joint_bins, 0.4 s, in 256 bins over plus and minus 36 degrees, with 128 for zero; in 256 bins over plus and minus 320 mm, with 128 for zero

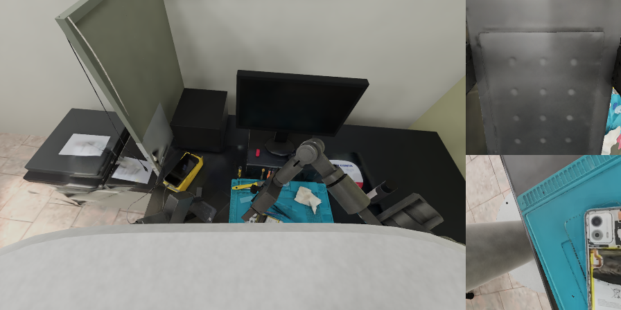R joints 132 -80 -131 -79 65 97 -13, 323 -67 158, -22 47 -85, 79 -42 -44, 94. L joints -73 -76 146 -116 18 56 -116, 353 153 92, 48 -44 -76, 65 -40 64, 72. Torso joints 371. Base. Camera 63 0 910, 56 0 -83, 0 -100 0

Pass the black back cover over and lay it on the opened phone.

122 129 137 144 146 122 117 254 143 137 123 134 143 69 134 181 128 128 128 128
